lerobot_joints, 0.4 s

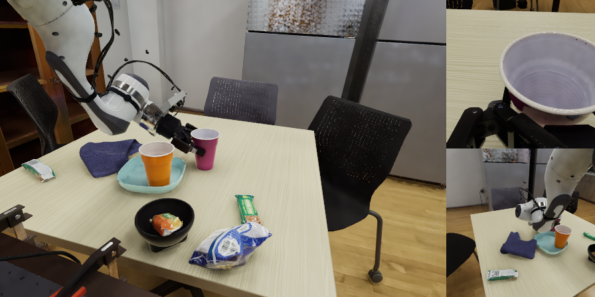R joints 31 71 -26 -78 -48 122 -47, 687 -70 68, 14 -89 -43, -99 -16 1, 80. Camera -2 -345 421, 86 28 -43, 33 -94 5
{"j1.pos": 30.7, "j2.pos": 71.3, "j3.pos": -25.9, "j4.pos": -78.3, "j5.pos": -47.9, "j6.pos": 121.6, "j7.pos": -46.6, "grip.pos": 91}

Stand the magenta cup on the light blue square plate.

{"j1.pos": 31.6, "j2.pos": 68.1, "j3.pos": -26.5, "j4.pos": -81.0, "j5.pos": -49.5, "j6.pos": 121.8, "j7.pos": -47.0, "grip.pos": 91}
